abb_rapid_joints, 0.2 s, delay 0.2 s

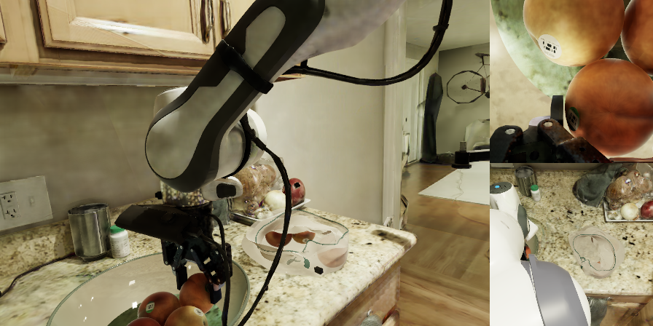R joints 14 30 -11 -104 6 134 92, 650 48 62, -1 0 -100, 100 -4 -1, 75. Camera 319 390 366, 53 -83 -17, -85 -53 -6
MoveAbsJ [13.7,29.7,-10.6,-103.8,6.3,133.9,92.4], vmax, fine, tool0;
g_MoveTo 74.5;

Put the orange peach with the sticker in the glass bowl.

MoveAbsJ [14.2,22.5,-11.4,-100.6,4.3,123.6,93.5], vmax, fine, tool0;
g_MoveTo 88.0;
